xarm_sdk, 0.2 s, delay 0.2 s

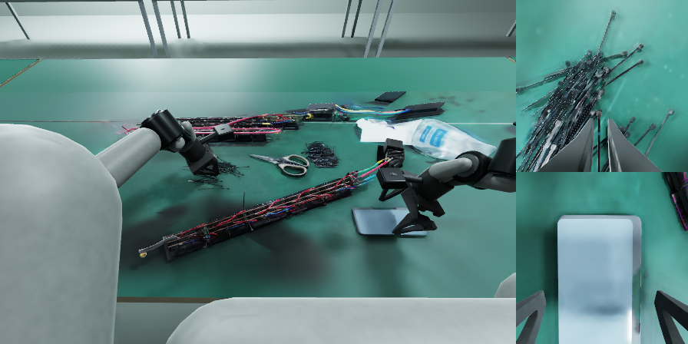R 412 -243 35, 0 42 -91, 100 -1 0, 90. L 568 187 19, 19 -38 -91, -89 -46 1, 12. Base. Camera 63 58 524, 70 1 -71, 0 -100 -1
right.set_servo_cartesian([412.1, -243.1, 34.8, -179.9, -24.6, 89.3])
right.set_gripper_position(846)
left.set_servo_cartesian([568.0, 186.7, 19.3, 179.4, -25.1, -62.3])
left.set_gripper_position(111)
base.move(0.0, 0.0, 0.0)

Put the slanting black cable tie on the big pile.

right.set_servo_cartesian([412.2, -242.6, 29.9, -180.0, -24.7, 89.3])
right.set_gripper_position(844)
left.set_servo_cartesian([570.0, 188.2, 17.7, 179.8, -25.1, -62.4])
left.set_gripper_position(120)
base.move(-0.3, 0.0, 0.0)
